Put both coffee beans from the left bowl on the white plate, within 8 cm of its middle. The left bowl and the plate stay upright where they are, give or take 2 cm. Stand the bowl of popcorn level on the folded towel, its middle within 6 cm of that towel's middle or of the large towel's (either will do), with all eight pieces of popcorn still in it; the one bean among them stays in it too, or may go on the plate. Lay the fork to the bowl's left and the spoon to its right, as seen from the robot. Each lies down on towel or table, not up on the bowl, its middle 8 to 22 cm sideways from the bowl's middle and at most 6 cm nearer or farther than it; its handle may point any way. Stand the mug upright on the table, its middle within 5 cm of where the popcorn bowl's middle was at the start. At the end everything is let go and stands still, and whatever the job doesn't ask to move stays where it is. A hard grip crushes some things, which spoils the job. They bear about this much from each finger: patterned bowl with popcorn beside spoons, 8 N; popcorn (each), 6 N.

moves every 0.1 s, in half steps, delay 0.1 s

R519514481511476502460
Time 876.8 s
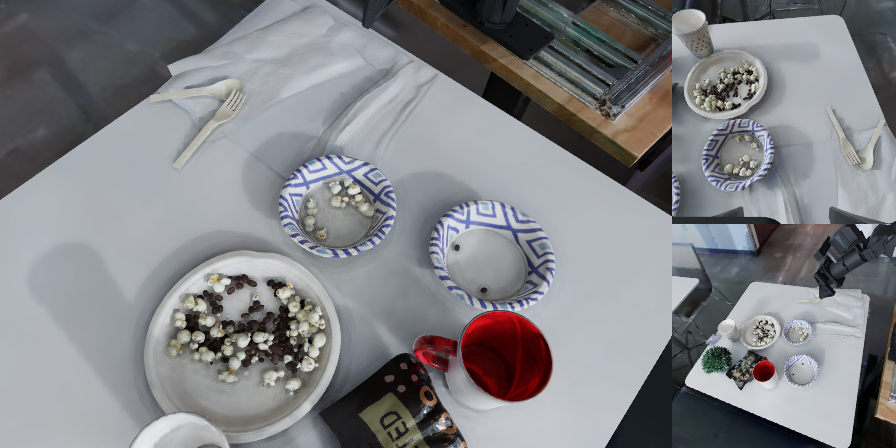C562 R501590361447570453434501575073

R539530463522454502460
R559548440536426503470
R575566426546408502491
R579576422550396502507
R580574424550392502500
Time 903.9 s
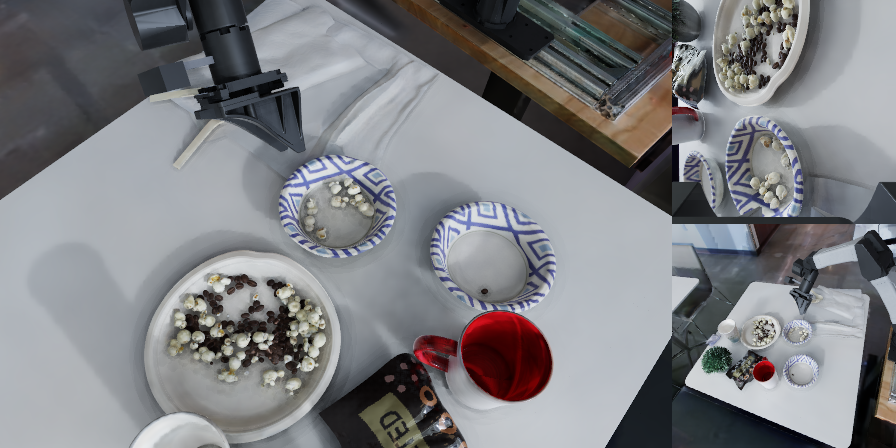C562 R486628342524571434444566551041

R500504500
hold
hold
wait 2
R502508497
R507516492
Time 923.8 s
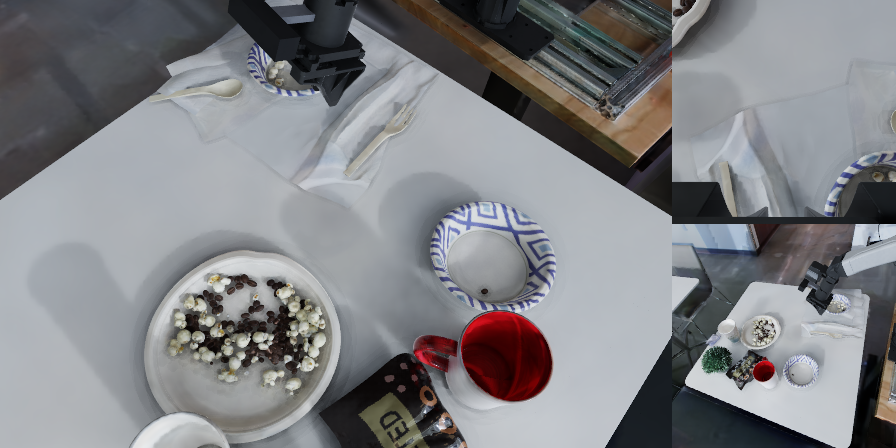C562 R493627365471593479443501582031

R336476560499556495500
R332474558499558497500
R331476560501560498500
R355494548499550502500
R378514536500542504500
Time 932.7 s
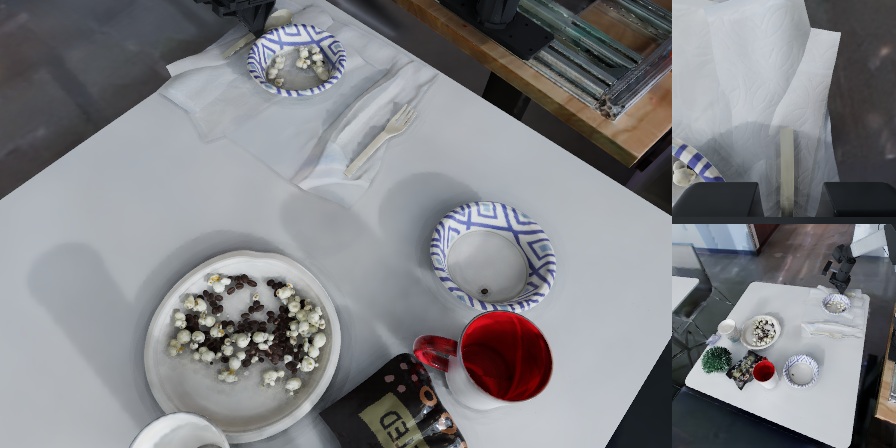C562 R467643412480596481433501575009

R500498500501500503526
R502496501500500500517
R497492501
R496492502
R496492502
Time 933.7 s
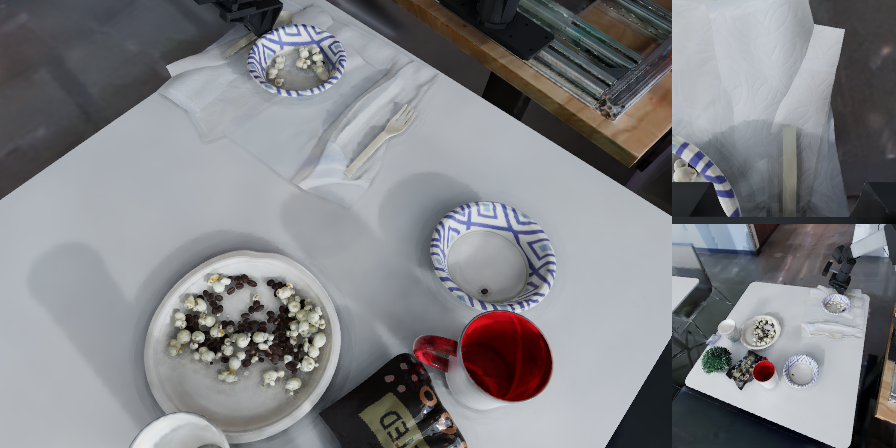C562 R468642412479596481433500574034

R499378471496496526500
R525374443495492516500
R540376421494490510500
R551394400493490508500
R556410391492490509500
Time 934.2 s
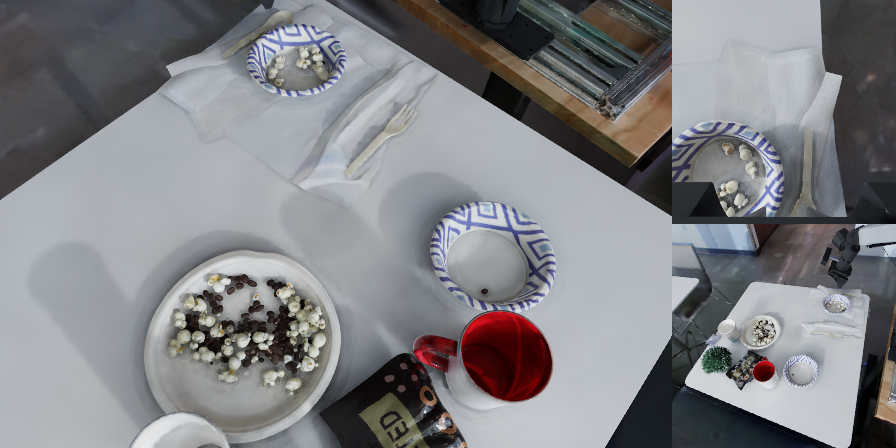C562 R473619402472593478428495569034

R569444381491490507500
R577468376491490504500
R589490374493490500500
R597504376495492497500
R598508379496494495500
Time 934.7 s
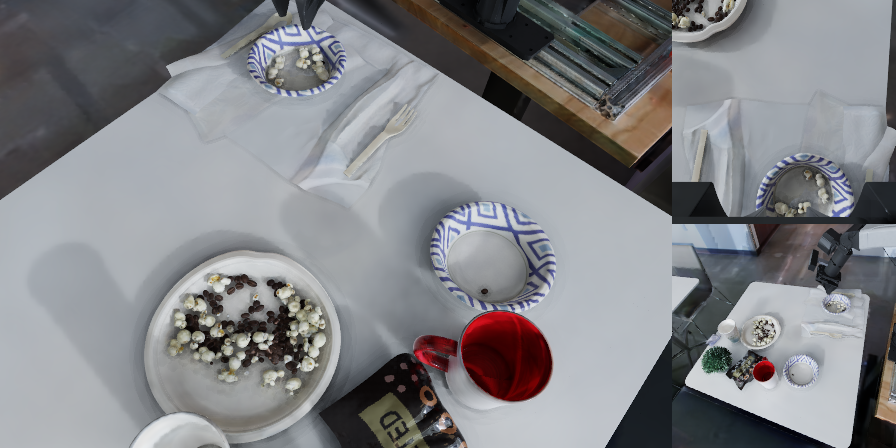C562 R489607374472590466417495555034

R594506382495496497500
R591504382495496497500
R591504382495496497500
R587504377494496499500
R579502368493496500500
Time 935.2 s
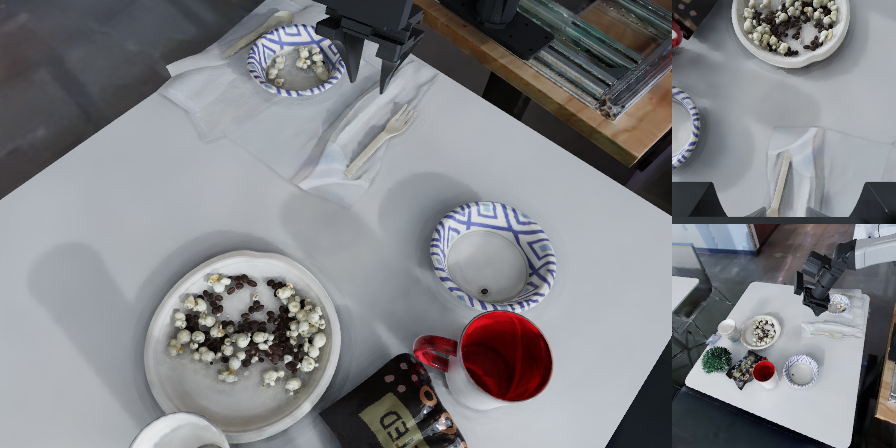C562 R511607347479589459409498542034

R578502362494494499500
R578502362496494500500
R579502361493494500500
R580502362493494500500
R581504364495492501500
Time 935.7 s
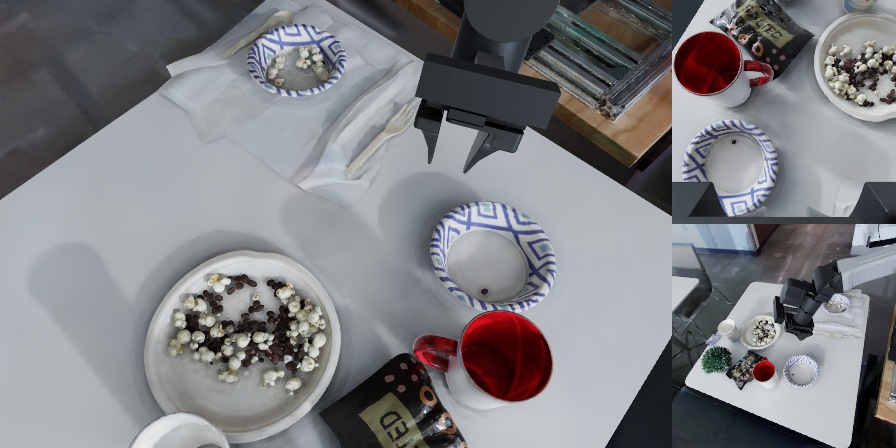C562 R531605318485587452404500528034

R582504363496492500500
R580512366496490500500
R578516365496490500500
R559536386497494501500
R541552401497498501500
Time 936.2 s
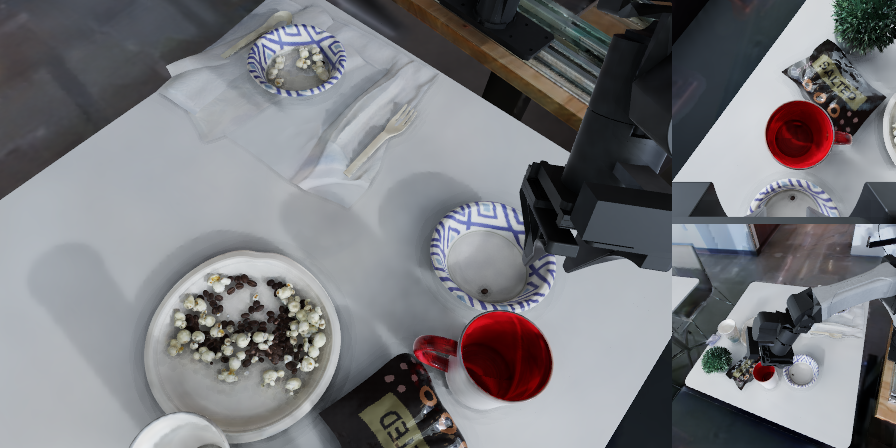C562 R550604290492584446401501515034

R515548444
R499538474504506500500
R493522491504506500500
R495512490500506500500
R493518491500506500500
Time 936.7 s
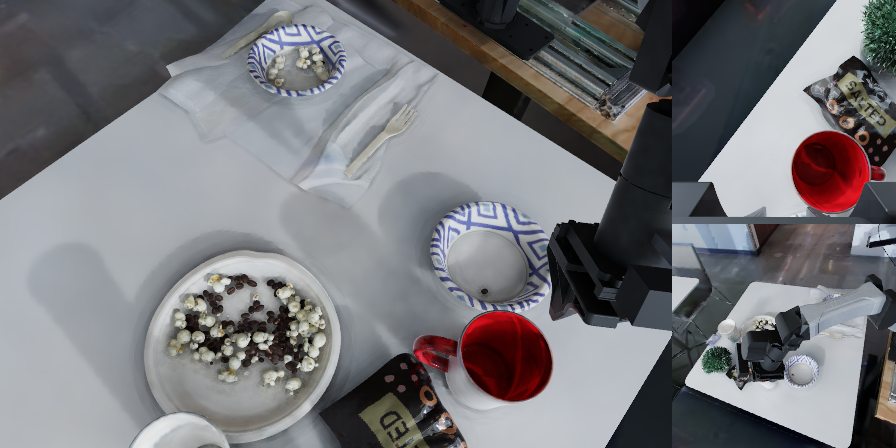C562 R554608281494584445401501512034

R492522493502506501500
R494522494503506499500
R497522498504504500500
R497514498
hold
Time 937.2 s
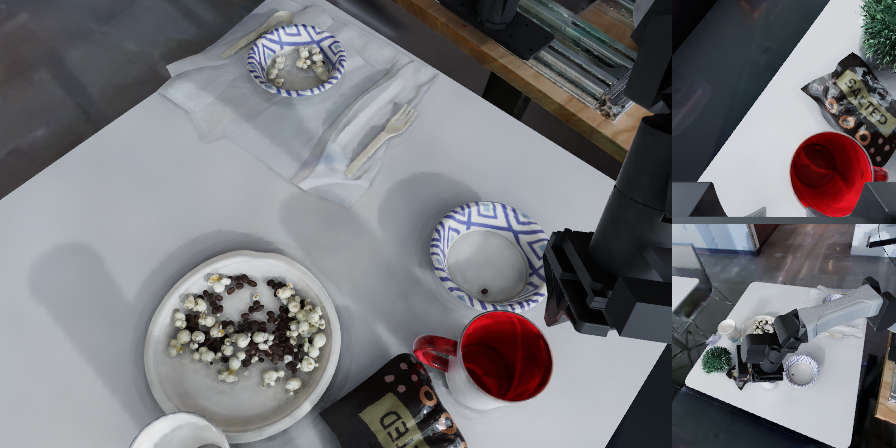C562 R554611280492584447401500515034

R499490497
R499490497
R499492497
hold
hold
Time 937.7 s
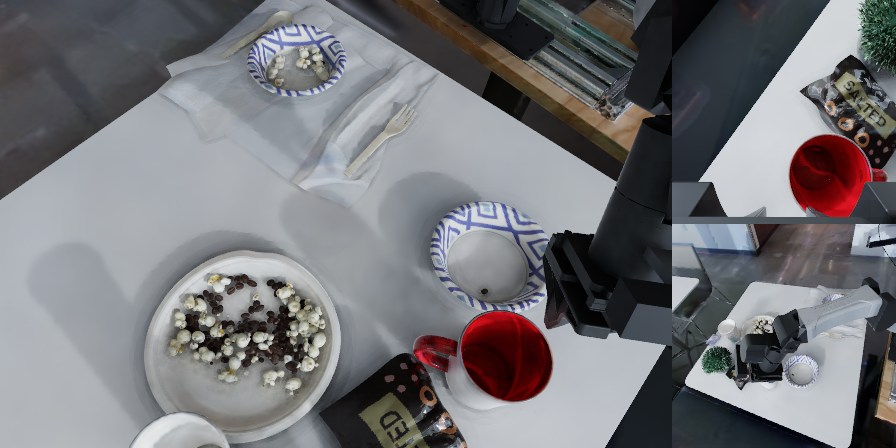C562 R553611280492584446401500515034

hold
R495518490
R488538477
R487558467
R487572464
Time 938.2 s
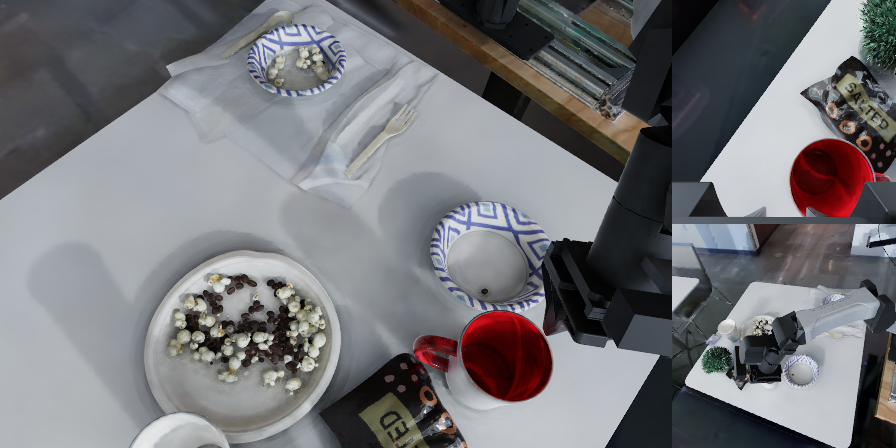C562 R553613278492584446401500515034

R486566468
R486554473
R488526481
R489506487
R492494490
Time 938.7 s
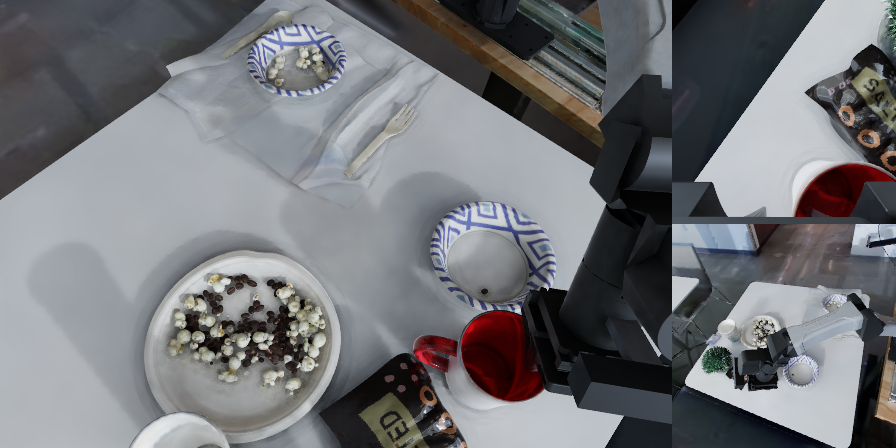C562 R552626273492585448401500516034

R492494493
R492500498
R492502498
R493504500
R496504500
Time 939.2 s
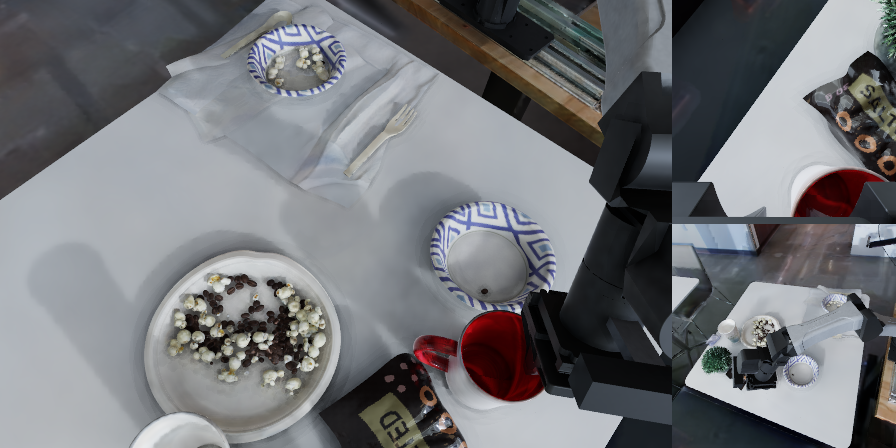C562 R552624272491584446401500516034

R499504502
R501506503
R502506504
R503504502
R502506504
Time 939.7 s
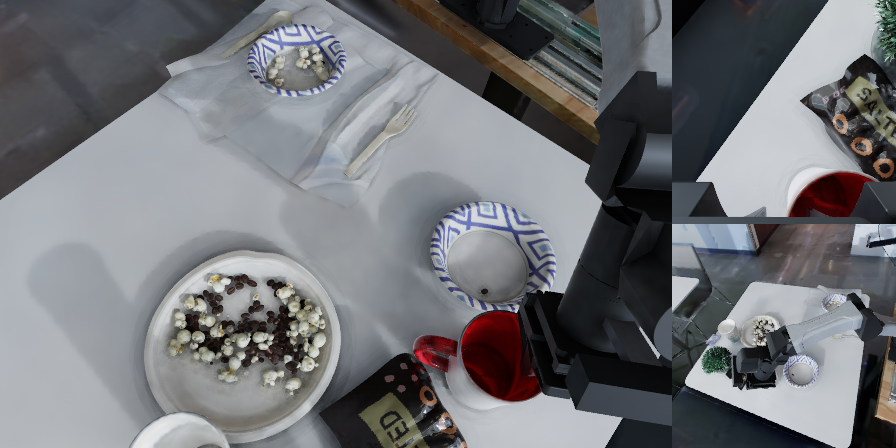C562 R551624272491584446401500515034

R502504504
R501506503
hold
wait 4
R501502503500500500466
R501502503500500500466
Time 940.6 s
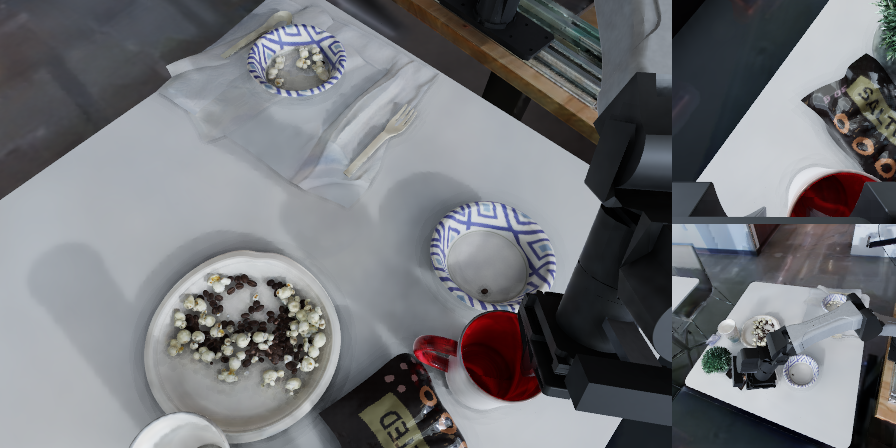C562 R551625272492584446401500515027

R500500500500500500481
R503494499500500500495
R503494499498500499495
R503494499498500499495
R503494499
R503494499
R503494499
R503494499
R503494499
R503494499
R503494499
R503494499
R501494498
R503494499
R501494498
R503496499
R501494498
R501496498
R501494498
R501496498
R501496498
R501496498
R501496498
R501496498
R501496498
R501496498
R498496499
R498496499
hold
R501476498496502500495
R499456497490502501495
R499420497485500502495
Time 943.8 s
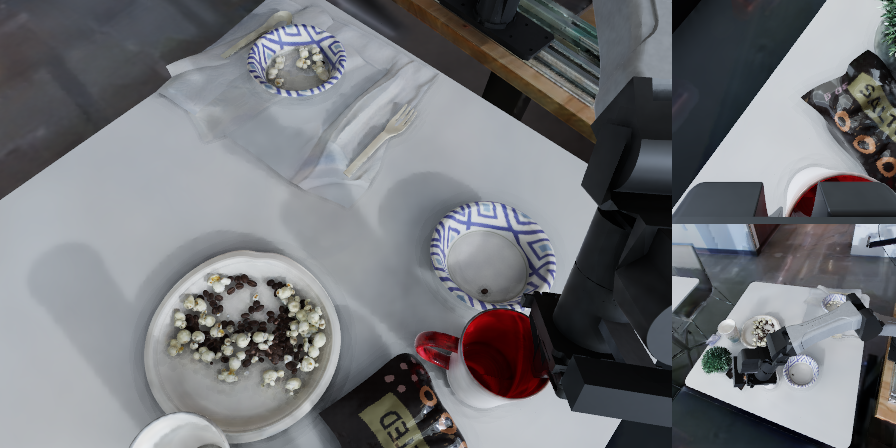C562 R551626272492584447401500515006

R497386501477500503495
R490352505473502507495
R481330508469502512495
R460344532478510513495
R441364551486516512495
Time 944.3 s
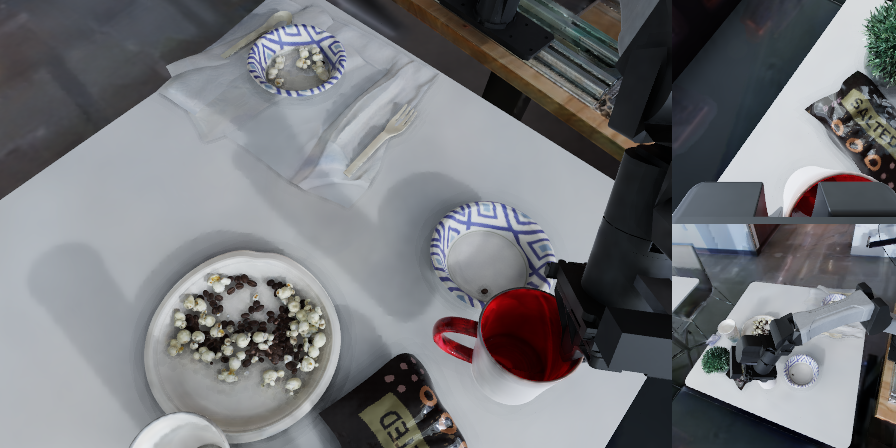C562 R553610274495580440401505515006

R411398575495526513495
R387426595502534513495
R375458616511538513495
R375478623515540514495
R383492621516538512495
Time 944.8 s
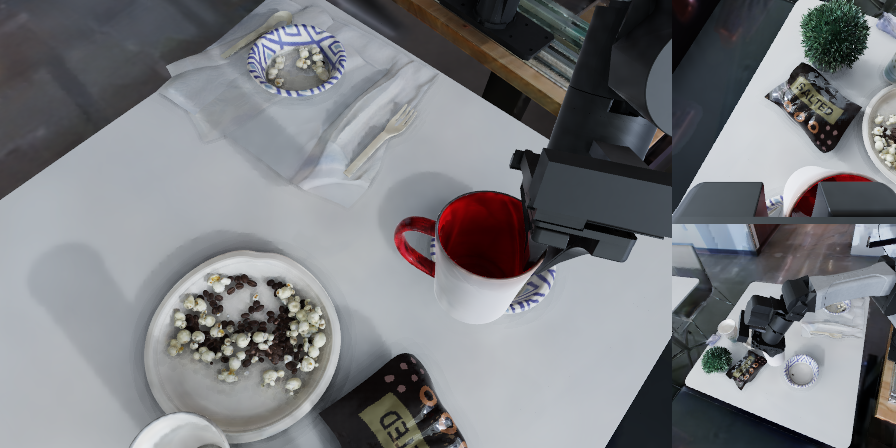C562 R539597291486582444405505531006

R389494620516536512495
R397516611515532514495
R402538605514530515495
R417560581512524514495
R430572563513518513495
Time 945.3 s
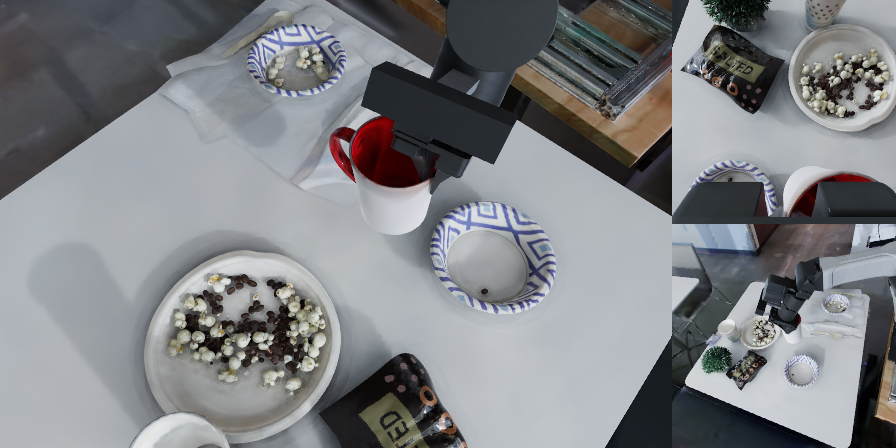C562 R521603312475587458414501551006

R445568533509512512495
R457558514506506513495
R463546499503504514495
R467550497506502513495
R468554502510502511495
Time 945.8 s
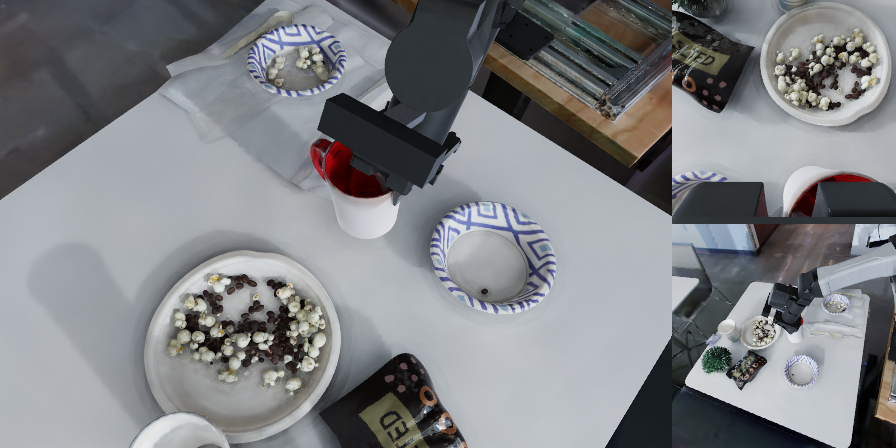C562 R515614315472587459417500556006

R469560505513502510495
R472556509514502508495
R472550509513502510495
R472538511511502509495
R473532514511502509495
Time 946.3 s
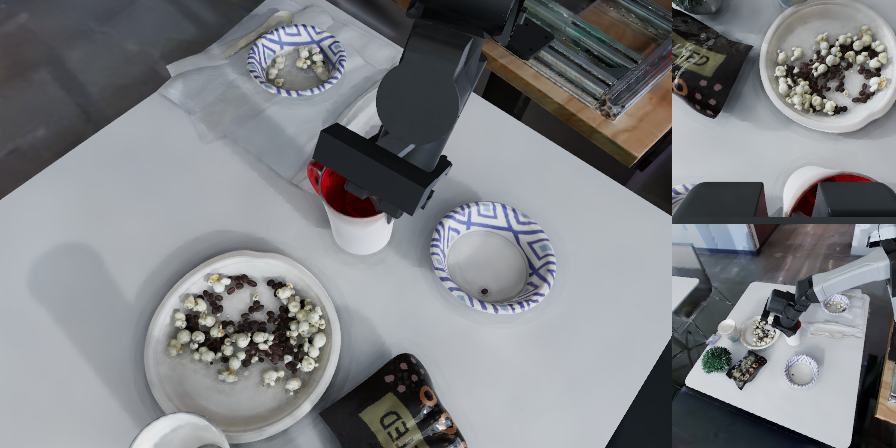C562 R514619312472587459417500556006

R475528515511502509495
R475526515510502511495
R476526513510502511495
R475526515511502509495
R479524515511502509495
R484516511508500507495
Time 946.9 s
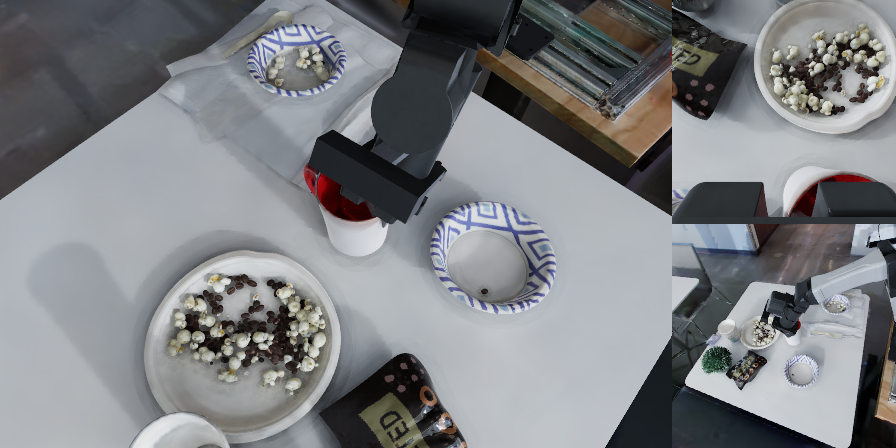C562 R512622313470587461418498557006

R490504505504500505495
R496498500
R498496499
R499496497
R499498497
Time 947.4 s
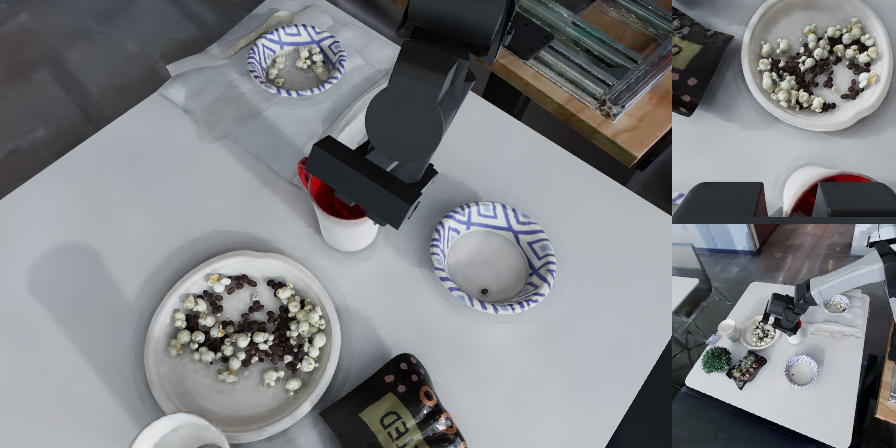C562 R511624315468588464418494557006

R499498497
R499498497
R501498498
R501496498
R499498497
R501498498
R501498498
R502498497
R501498498
R501498498
R501498498
R501498498
R501498498500500500529
R501498498500500500529
R501498498500500500524
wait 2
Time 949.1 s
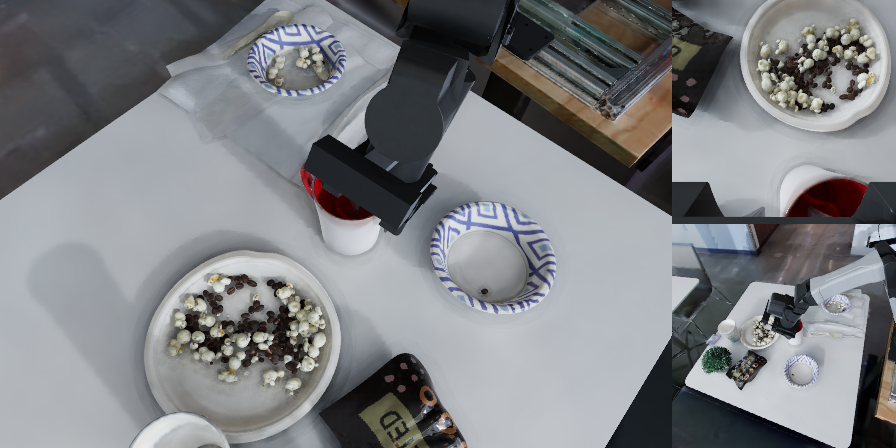C562 R510623315468587464418493557036

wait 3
R505476503496498502500
R507452504491498504500
R521414524491498504500
R536380540491498504500
R560396531492490502500
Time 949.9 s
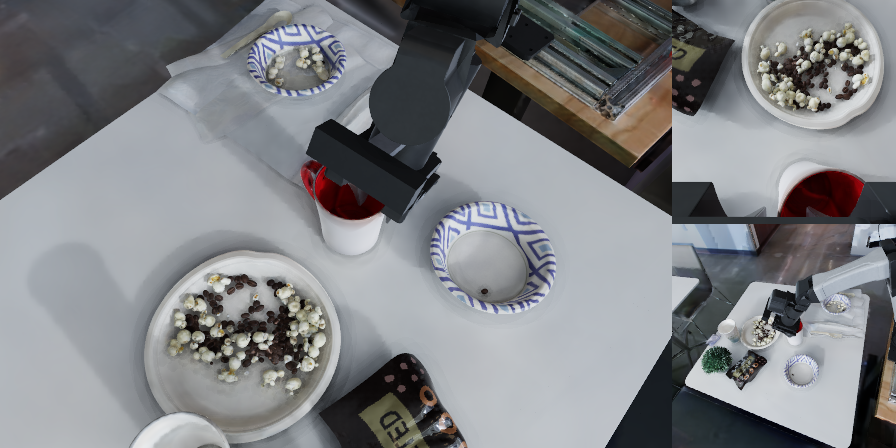C562 R511618317467587464418493557034

R578428510493484500500
R609498477501470494500
R629550460510462487500
R636584451514458485500
R636610448517456482500
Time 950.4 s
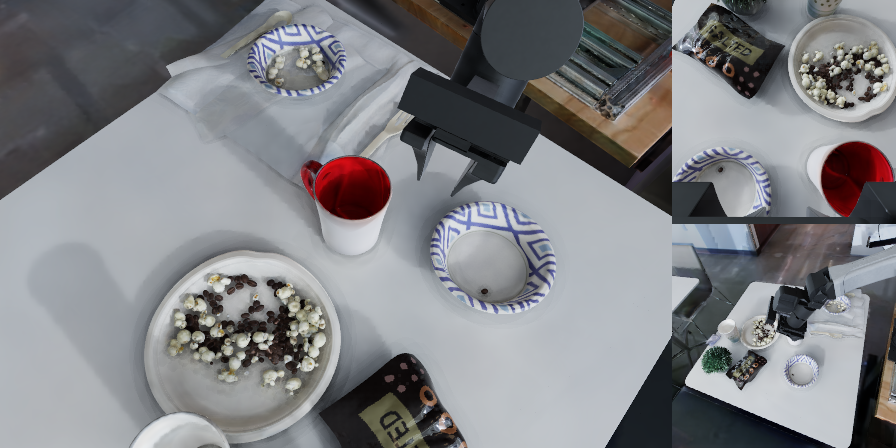C562 R528608314473586456411495545034

R612620460519462484500
R588614469515470486500
R552576487511482490500
R530548504511490493500
R519528511508494495500
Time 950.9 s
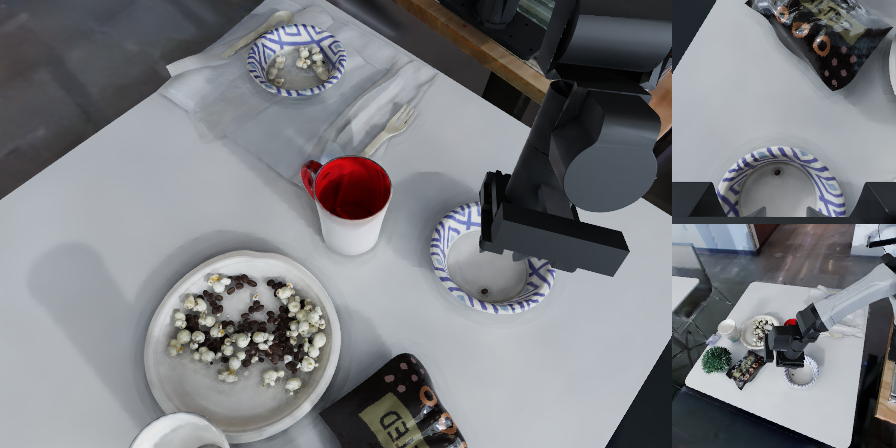C562 R545624304487590458404499526034

R516524512508494495500
R516524512508494495500
R516524512508494495500
R513524513507496497500
R512522512507498497500
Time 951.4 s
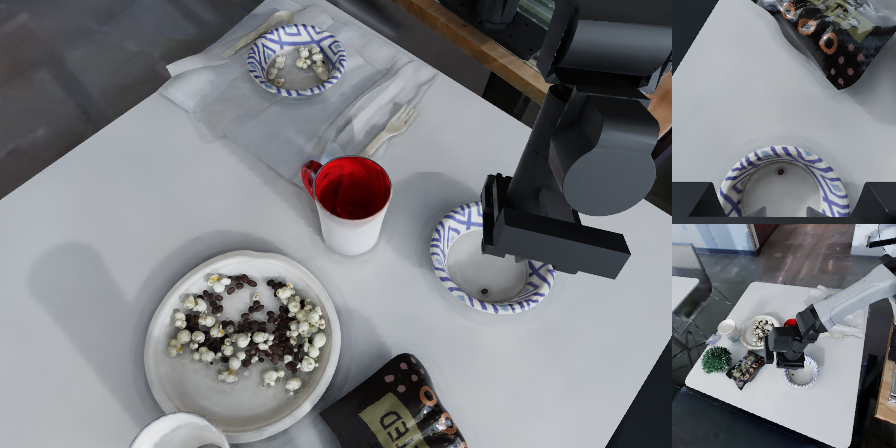C562 R546625305489590458403500525034

R508516510
R504508505
R501502503
hold
hold
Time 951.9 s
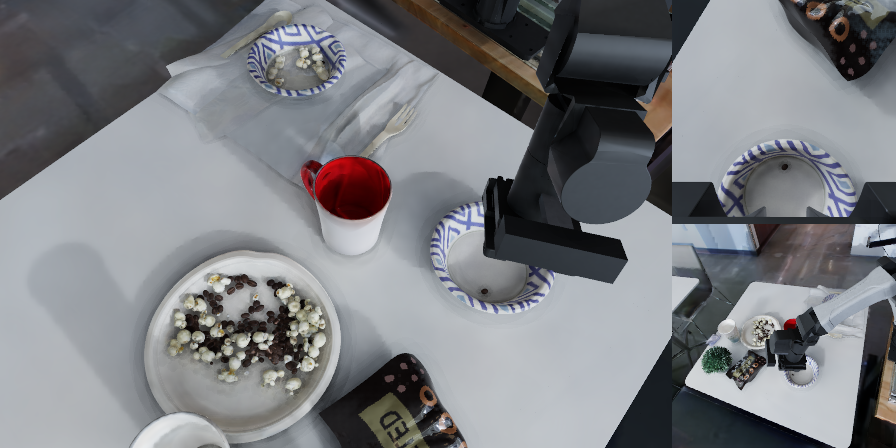C562 R547628306491591460403500524034

R498516496500498500487
R496532491500496500487
R496548484502492501500
R494558483502492501500
R493554484502492501500
R494544487500494500500
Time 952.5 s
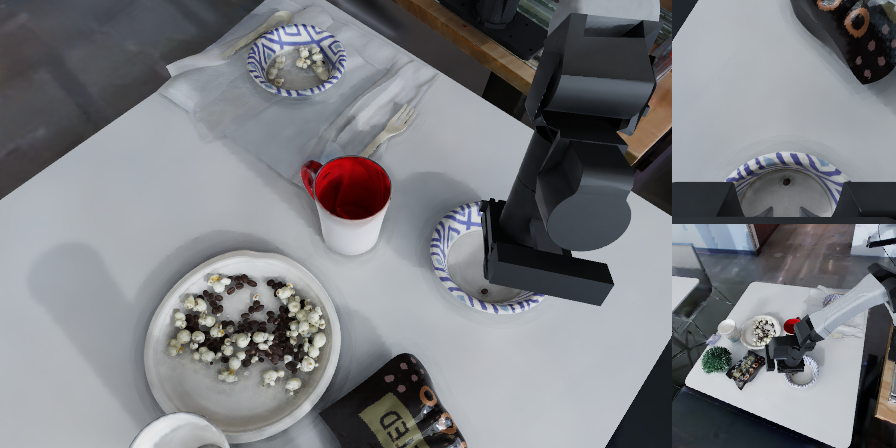C562 R547636303492591460402500521022

R494534487
R494528487
R492524490
R493522491
R494514494
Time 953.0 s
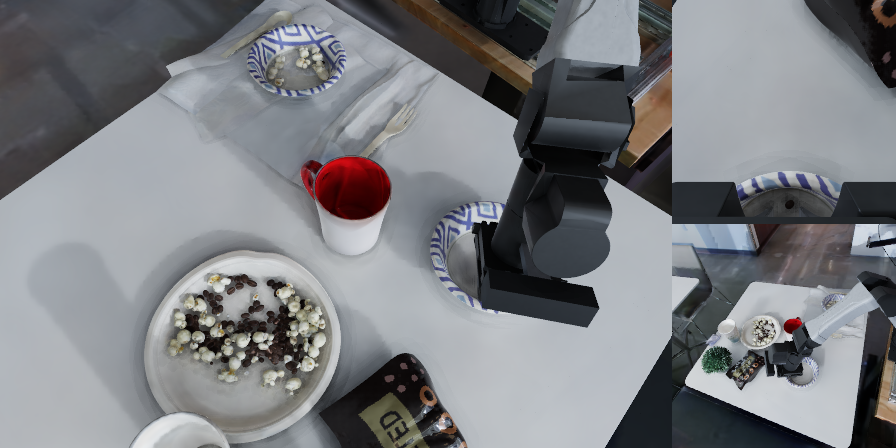C562 R547643301493591460402501519022

R493506496
R493502496
R493502496
R493502496
R493502496
R494502499
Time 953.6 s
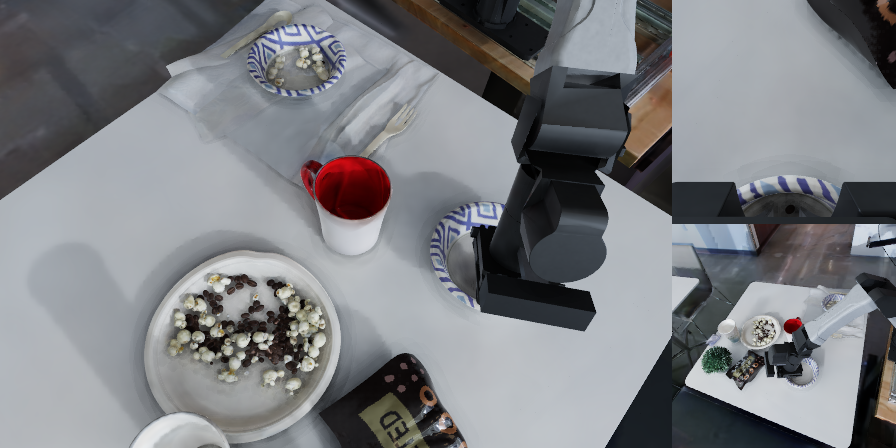C562 R547644301493591460402501519022

R496502500
hold
hold
R498502499502500501484
R498502499502500501484
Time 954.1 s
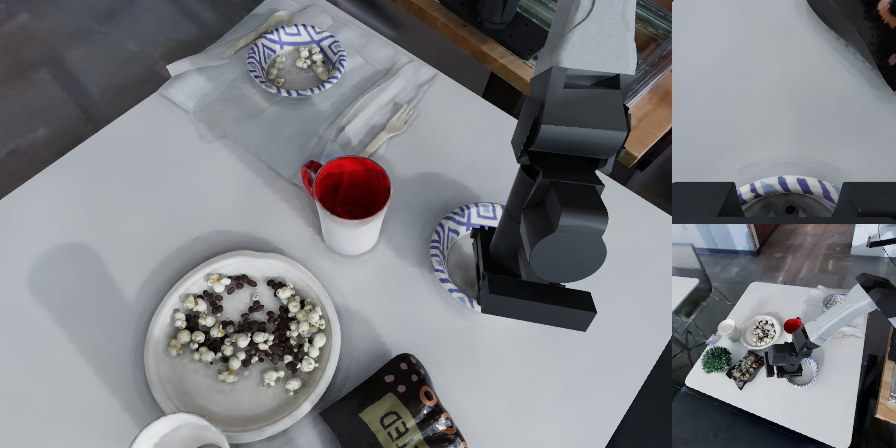C562 R547644300493591460402501518016

hold
hold
hold
hold
hold
hold
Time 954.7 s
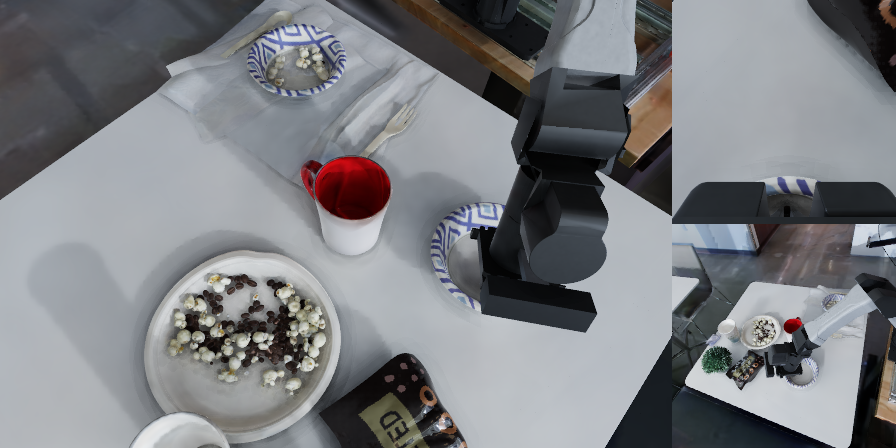C562 R547644300493591460402501518005

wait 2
R500480500495500501500
R499458497489500503500
R499428502485500502500
R498398503479500504500
R477374503478502506500
R457362502477506507500
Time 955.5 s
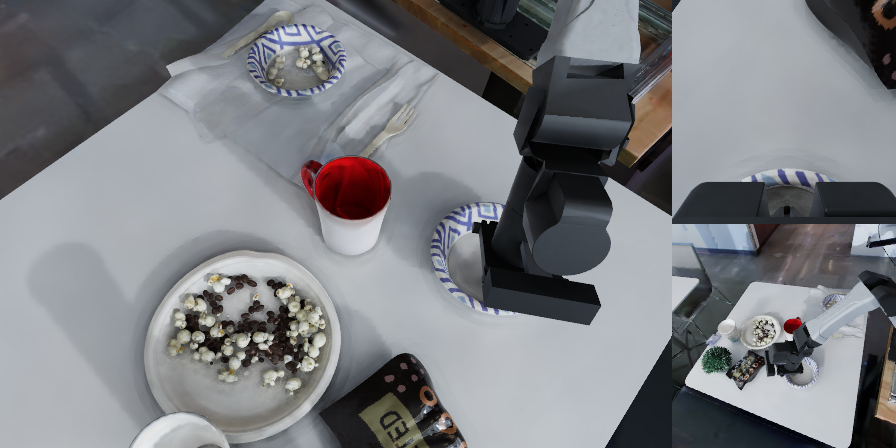C562 R547640302493591459402500518005

R407386491478512510500
R364406477474516512500
R337422472475518515500
R332438474476518516500
R335456471480516518500
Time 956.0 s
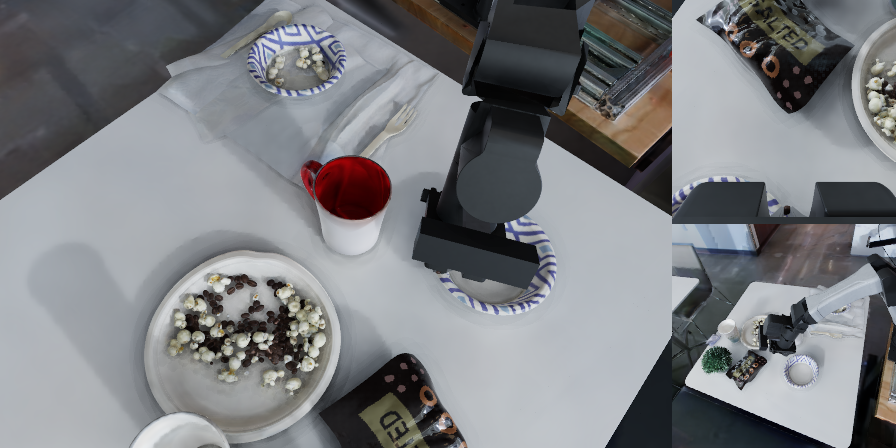C562 R525628301484586452404497528005

R339470476483516518500
R338474478485516517500
R337466477483516518500
R345472475483516518500
R357484478484514516500
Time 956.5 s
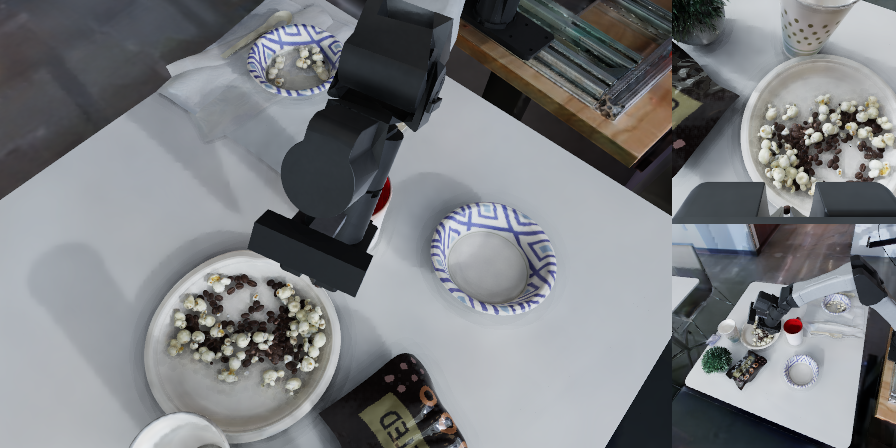C562 R492628297470581449409492541005

R395510477487510513500
R426530479489506510500
R460532481493502508500
R476524481494500506500
R481504481492500505500
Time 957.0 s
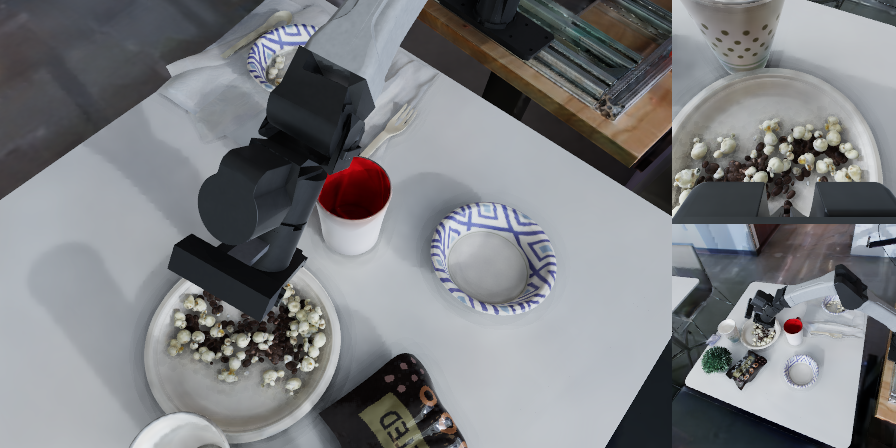C562 R475640294463578449412489546005

R481492481491500507500
R481478484490500505500
R485478491492502505500
R488478493493502503500
R488478493493502503500
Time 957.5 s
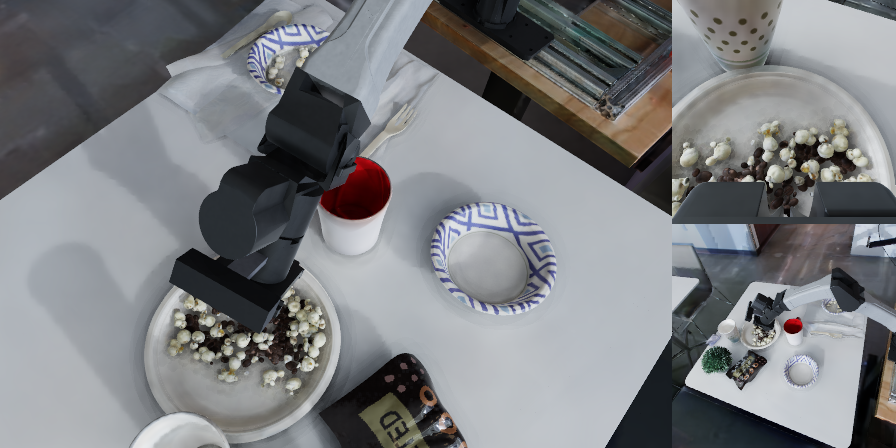C562 R474643293463577448412489546005

R488478493493502503500
R488478493493502503500
R489480496495502504500
R489480496495502504500
R492484498
R494486499
R498488499
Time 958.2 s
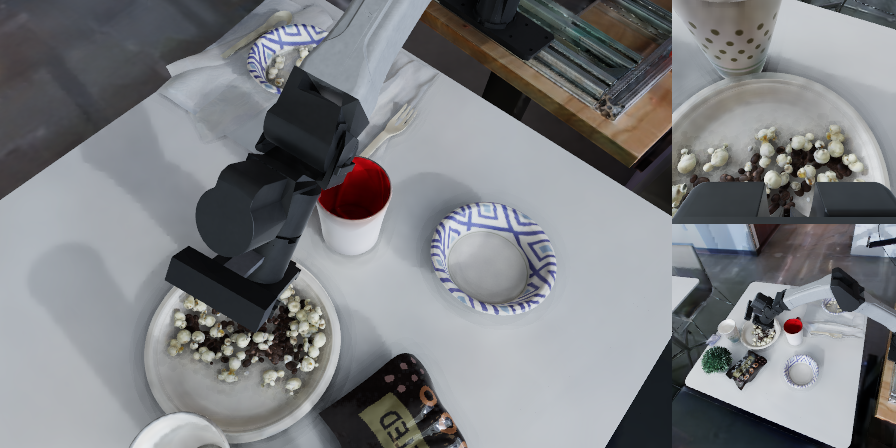C562 R473642292462575447412488547005

R499488497
R499488497
R499488497
R501490498
R501490498
R501492498
R500492500
R501492498
R500492500
R500492500
R500492500
R500494500
R500492500
R500492500
R500492500500500500524
R500492500500500500524
R501488498497500501514
R501486498
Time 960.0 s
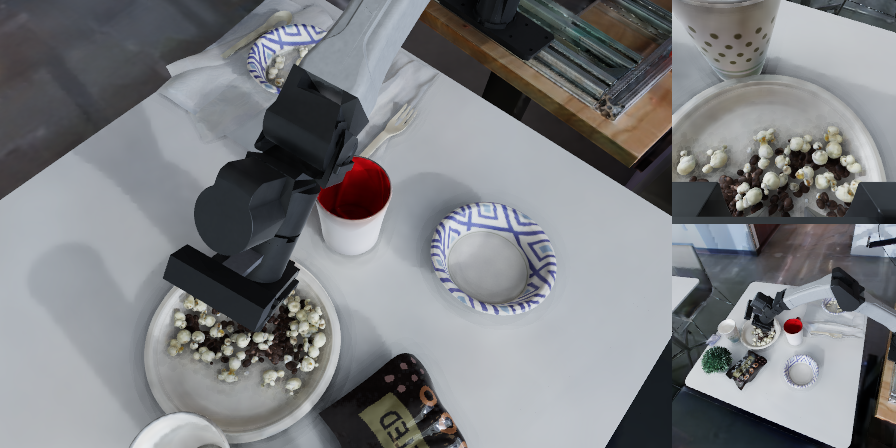C562 R473641292461575446412488547030

R501468498496500502500
R500456500496500502500
R508430510
R515404518
R519390523500500500500
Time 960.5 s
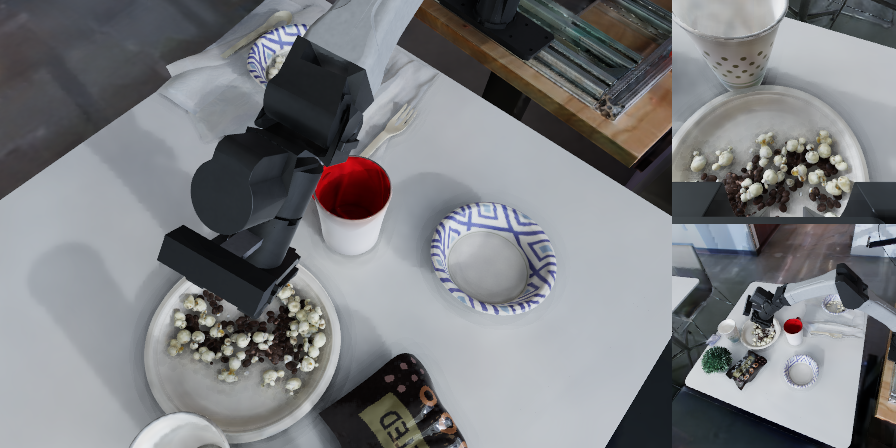C562 R474633293461575446412488547028

R519384523497500501500
R511424513
R505468503
R502508501
R503528502508500495500
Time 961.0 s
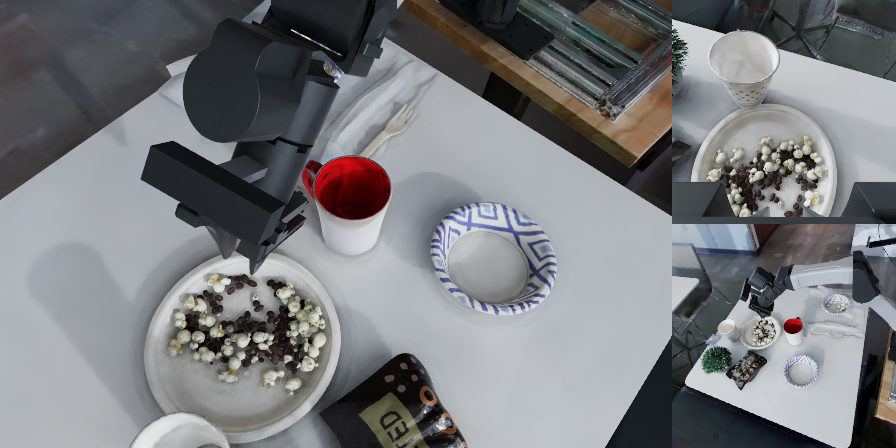C562 R476613296460572444413488547028

R502528501506500494500
R499524497
R499530497
R500532500505500496500
R500528500
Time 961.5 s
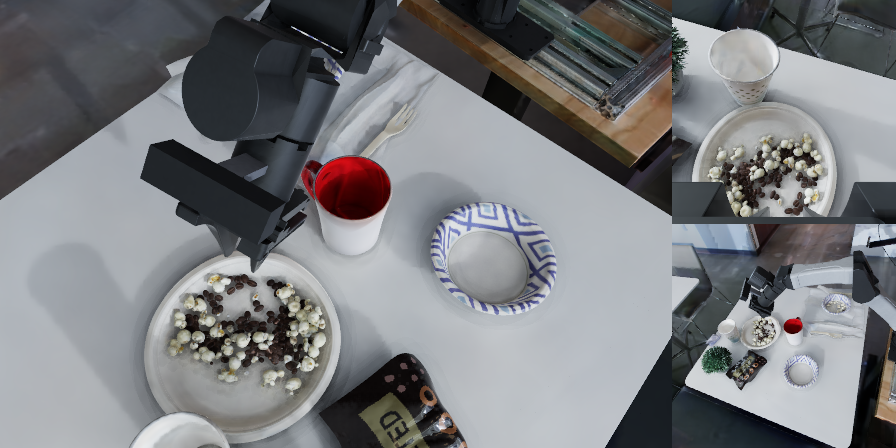C562 R476613297460573445413488547028

R500518500
R500506500
hold
hold
hold
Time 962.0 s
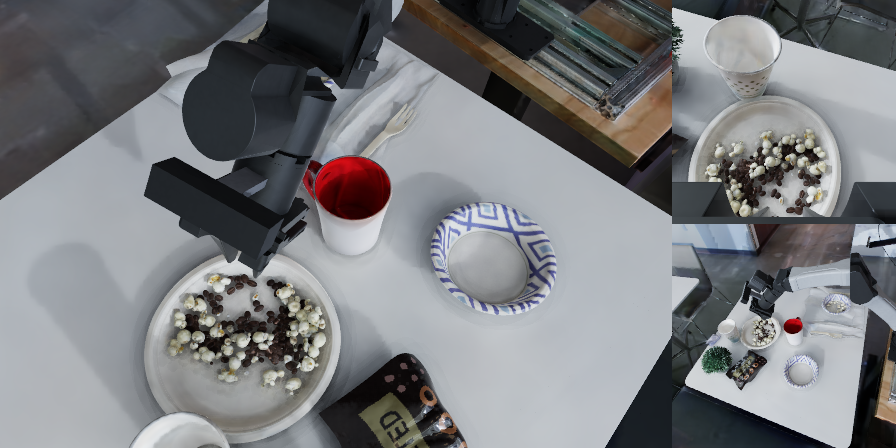C562 R476616297461575446412488547028

hold
hold
hold
hold
hold
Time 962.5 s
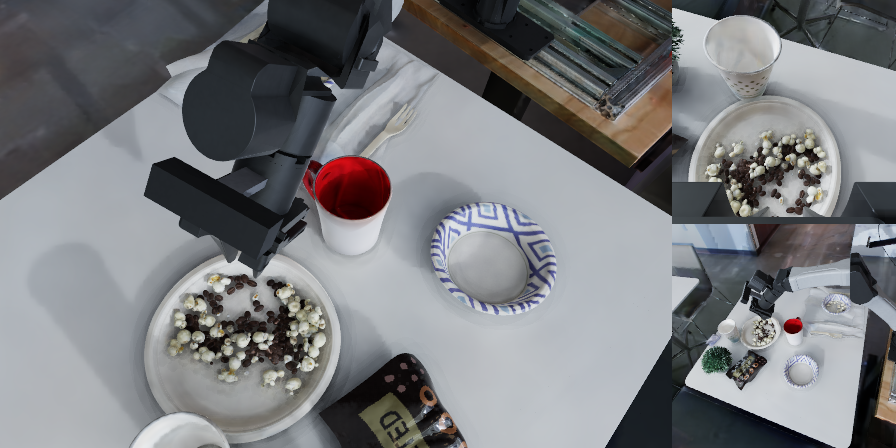C562 R476616297461575446412488547028

hold
hold
hold
hold
hold
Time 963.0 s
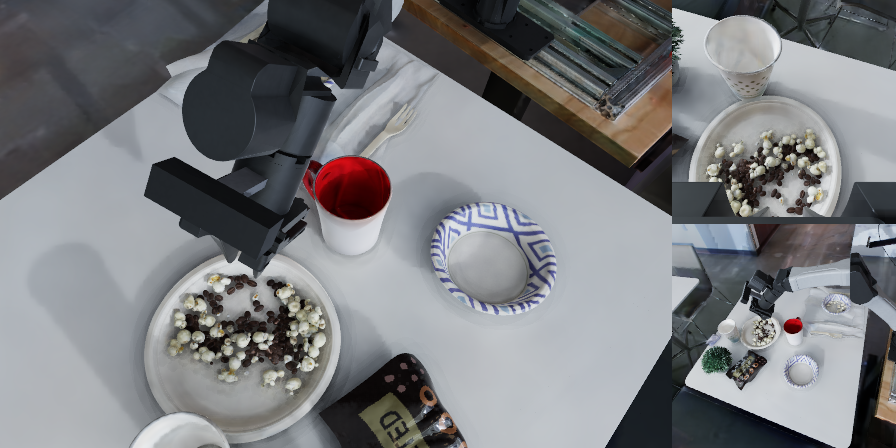C562 R476616297461575446412488547028

done
